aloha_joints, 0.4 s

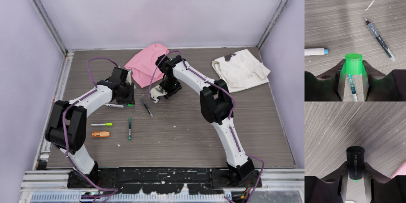R joints 33 139 121 -69 -3 -98, 426 -58 40, 2 9 -100, 75 66 7, 25. L joints -20 99 63 -25 4 -16, 352 150 66, 43 -24 -87, -13 -97 20, 25. Camera -159 15 966, 49 3 -87, 0 -100 -3
[-0.352, 1.724, 1.103, -0.440, 0.071, -0.285, 0.28, 0.574, 2.419, 2.111, -1.201, -0.055, -1.714, 0.28]

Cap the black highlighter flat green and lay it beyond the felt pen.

[-0.253, 1.647, 0.973, -0.007, 0.390, -0.707, 0.00, 0.553, 2.025, 1.580, -0.622, -0.290, -1.683, 0.00]
